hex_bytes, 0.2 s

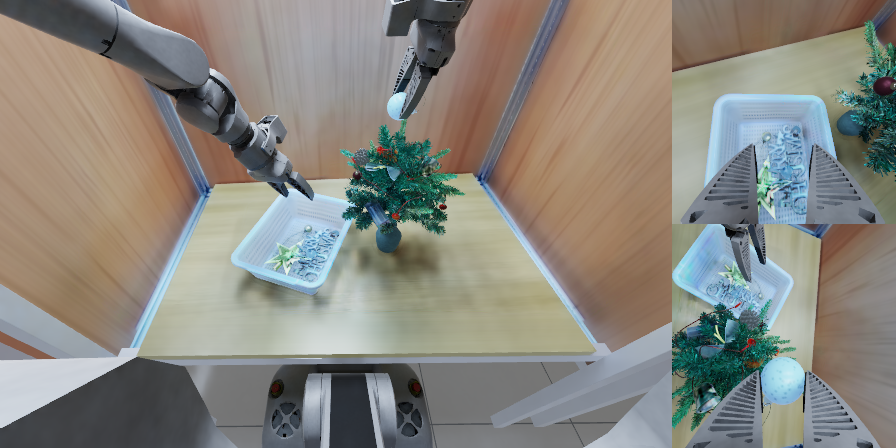R 147 242 631, -15 94 31, -14 -33 93, 56. L -109 468 587, 33 88 34, 90 -19 -39, 73. Base. Head 0 45. Camera 679, -1 71 71, 100 1 0

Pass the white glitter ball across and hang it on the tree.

8017FA8048057FB7F995579375A94983F825804600800800800800800
